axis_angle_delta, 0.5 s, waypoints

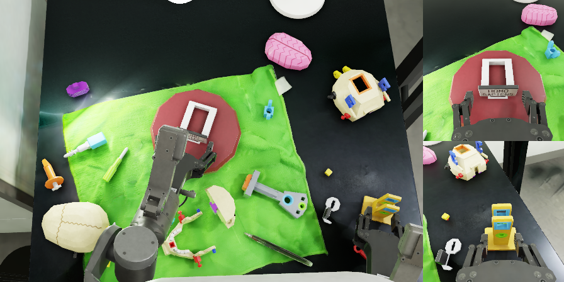R 231 -282 35, 83 -26 -49, -30 -95 0, 40. L 374 54 50, 82 -28 -50, -33 -95 -1, 72. Camera 105 19 891, 30 -1 -95, -3 -100 0

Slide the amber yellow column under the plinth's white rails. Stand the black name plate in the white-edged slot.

right position: 0.8 -0.3 -0.5; rotation: 0.02 0.14 -0.99 0.1; gripper: 3.9
left position: 0.1 -0.2 0.0; rotation: -0.99 -0.12 -0.07 1.0
